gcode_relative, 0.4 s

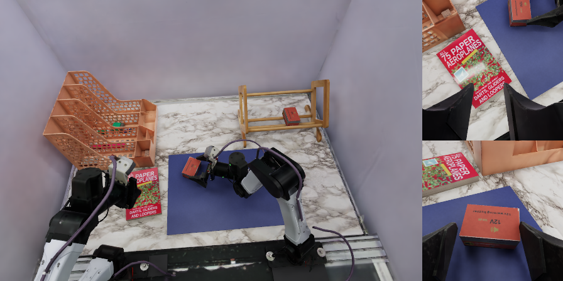R 342 27 59, 35 94 -6, 94 -34 6, 87. L 205 226 199, 70 -40 -59, -49 -87 2, 42. Camera -127 -18 934, 56 -2 -83, -7 -100 -2

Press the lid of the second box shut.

T1 G91 G1 X-8.8 Y1.5 Z11.7 A-2.5 B6.0 C-10.4 S88.4
T2 G91 G1 X-0.9 Y-0.4 Z0.8
